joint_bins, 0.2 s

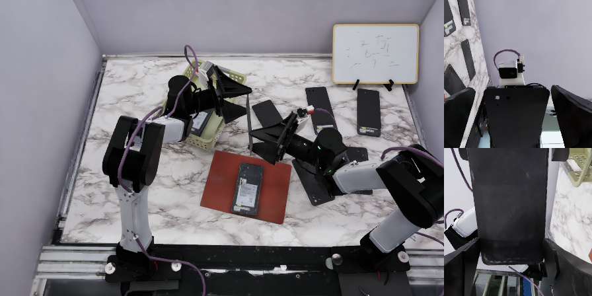R joints 31 93 27 69 -28 88, 283 -7 195, 53 85 4, 5 1 -100, 75. L joints -18 118 65 54 56 -90, 410 12 200, 28 -96 1, -2 0 100, 92. Camera -155 76 940, 49 0 -87, -3 -100 -2

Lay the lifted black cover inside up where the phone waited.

121 108 127 96 125 119 171 131 118 131 93 131 151 255
